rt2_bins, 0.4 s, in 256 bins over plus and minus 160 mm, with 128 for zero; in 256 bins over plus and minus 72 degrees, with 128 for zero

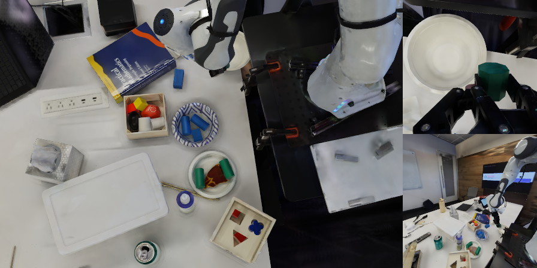R 290 -174 127, -47 0 -88, -8 100 4, 38. Camera 472 389 1379, -6 -27 -96, -98 21 0

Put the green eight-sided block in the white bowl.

0 94 95 112 128 128 128 255
